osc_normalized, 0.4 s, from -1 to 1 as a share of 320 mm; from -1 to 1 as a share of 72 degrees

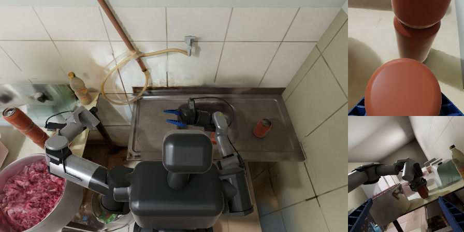R 394 48 374, -6 96 28, 86 19 -47, 100. L 324 653 231, -13 75 -65, 98 18 1, 69. Camera -190 9 1264, 55 0 -84, 0 -100 0

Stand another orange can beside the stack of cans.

[0.000, 0.000, 0.000, 0.000, 0.000, 0.000, -1.00, 0.000, 0.000, -0.012, 0.000, 0.000, 0.000, 0.00]
